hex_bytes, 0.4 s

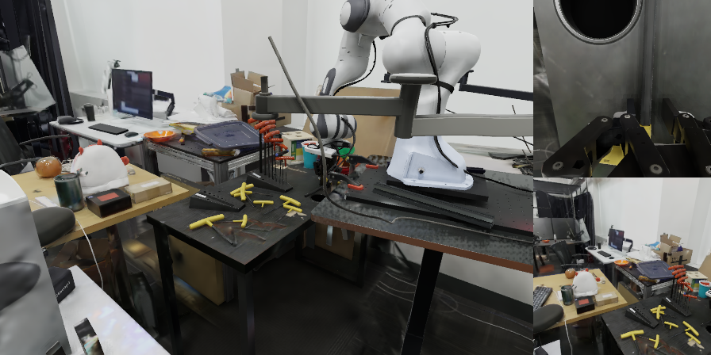R 253 578 1378, -8 99 -8, -71 0 70, 33. Camera 594, 0 37 93, 100 1 0

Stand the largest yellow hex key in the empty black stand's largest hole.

8038037F08008108059FC
